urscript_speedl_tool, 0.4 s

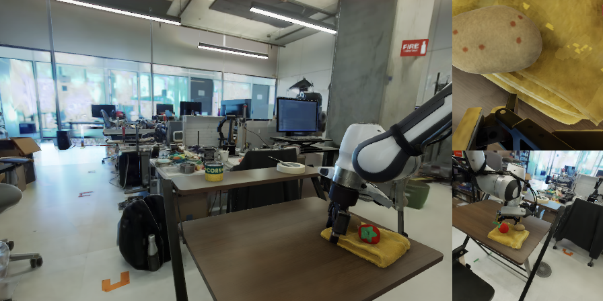R 332 365 618, -15 99 3, -33 -2 -94, 88. Camera 366, 1 17 98, 100 -3 0

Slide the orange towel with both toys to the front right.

speedl(in_tool([0.000, 0.001, -0.017, 0.00, 0.02, 0.00]), a=5)
rq_move(2)
